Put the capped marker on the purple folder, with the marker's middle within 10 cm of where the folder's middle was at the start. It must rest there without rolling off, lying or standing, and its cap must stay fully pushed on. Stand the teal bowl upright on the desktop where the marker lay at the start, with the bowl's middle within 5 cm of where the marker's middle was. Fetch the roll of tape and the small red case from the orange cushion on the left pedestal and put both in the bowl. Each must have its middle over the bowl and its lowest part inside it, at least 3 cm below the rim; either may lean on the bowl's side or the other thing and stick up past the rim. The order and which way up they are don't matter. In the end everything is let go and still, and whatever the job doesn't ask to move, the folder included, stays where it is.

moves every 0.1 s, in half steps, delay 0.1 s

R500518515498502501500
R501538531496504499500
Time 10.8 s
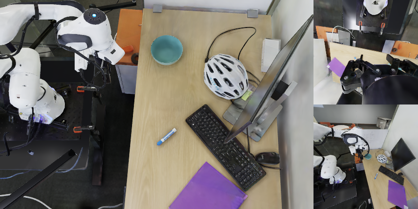C570 R451814395498599487487513598088e333732387

R502566554493508498500
R502586573492510496500
R501606590492512496500
R502618600492514496500
R502628606492516496500
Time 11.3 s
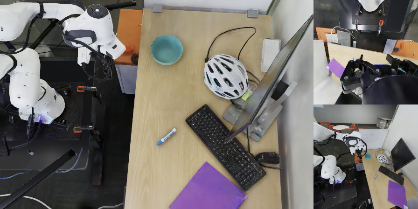C570 R451829407499598481492519598088e340729389

R503632608492518496500
R504634610494518495500
R504634610496516495500
R507634609496516495500
R511634606496514493500
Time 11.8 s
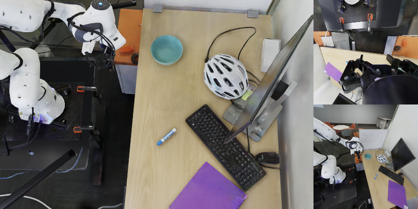C570 R450850425501597477500523597088e357725395

R513632607498514492500
R515634613502514493500
R515636619504514492500
R514638624506512494500
R513642626508512493500
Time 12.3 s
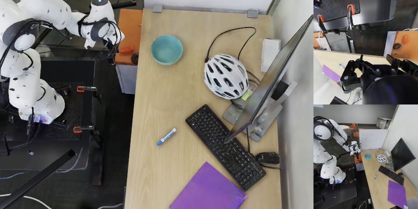C570 R451873442509596472508527596088e387727401

R511646627510512491500
R515648619509510489500
R517650614508508485500
R524652608507506483500
R529652604508504479500
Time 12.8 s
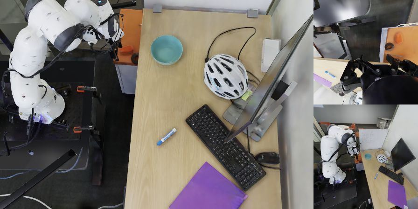C570 R452900465517596477514521597088e417745413

R535654598509504476500
R540656594511502475500
R547656588514500472500
R551656582516498472500
R553646569516496472500
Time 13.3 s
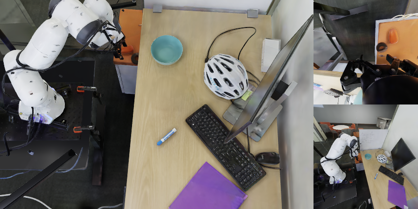C570 R456924479530594482516514598088e426765429

R553634561517496474500
R547612550516496478500
R543594543515496481500
R532560530511498488500
R522534522508500493500
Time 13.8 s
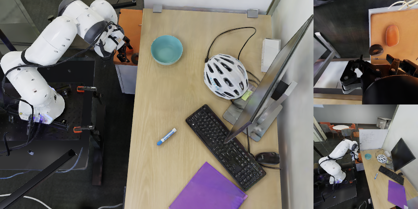C570 R464947487545589490515503599088e427786441

R515512514505500496500
R512500511
R509496508
R506498505
hold
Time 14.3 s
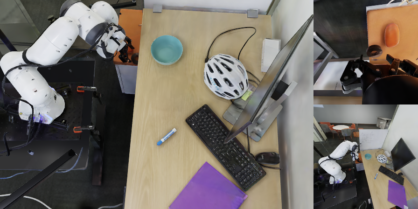C570 R466949489546588492515501599088e427790443

hold
hold
hold
hold
hold
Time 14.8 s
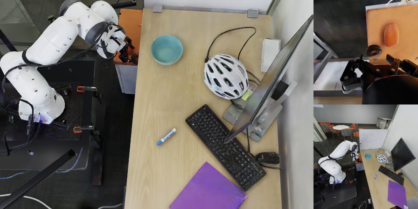C570 R466949489547588492515501599088e427791443

R509512503
R519528507501500502500
R526542509
R529554505
R528562502
R527564500
R523558501
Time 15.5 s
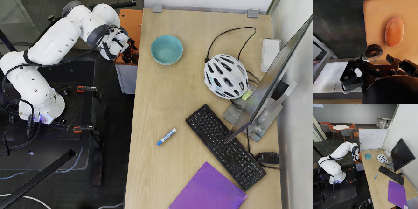C570 R471955490547588493516500599088e428797443

R521552502
R515538501
R509524501
R504514501
R504508499
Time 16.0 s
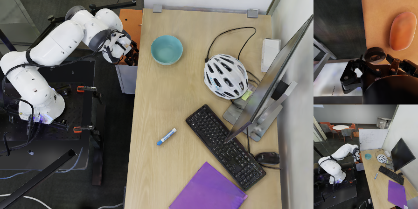C570 R473961490547588493516499599088e429803443

R502506499
R501508497
R499508496
R497506497
R496504499
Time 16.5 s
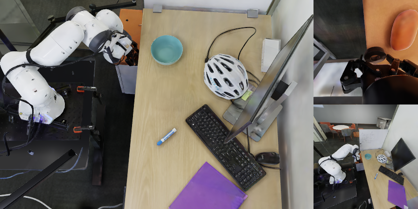C570 R474962490547588493514500599088e429804442

R497502503
hold
hold
hold
hold
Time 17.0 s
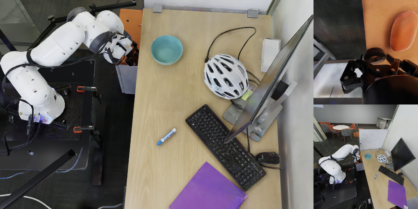C570 R473962490546589493514500599088e430805442

hold
hold
R501498497498500501460
R501498497498500501460
R501498497500500500460
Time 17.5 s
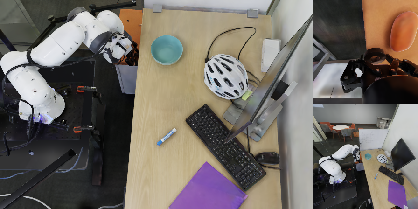C570 R473962490545589493515501599076e430805442

R501498497499500498460
R500500494499500498460
R501500496499500498460
R501500496499500498460
R501500496
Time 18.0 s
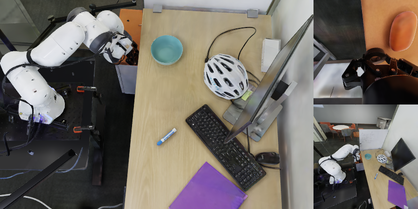C570 R473962490546589493515501599074e430803441

R501500496
R501500496
hold
R491478492499498503490
R482456491498498507490
R472422486498496513490
R464392484499496517490
R453356485500496521490
R446332483500496521490
R441318479498496521490
